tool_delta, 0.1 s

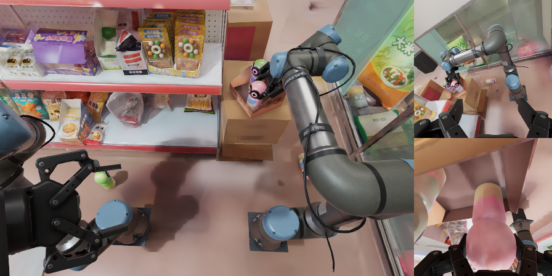R 208 686 631, -63 77 -10, 19 3 -98, 70. L -126 350 102, 78 50 37, 14 44 -89, 88. Camera 1239, 1 86 51, 100 -1 0

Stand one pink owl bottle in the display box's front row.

R502500502499500501512 L500500500500500500500
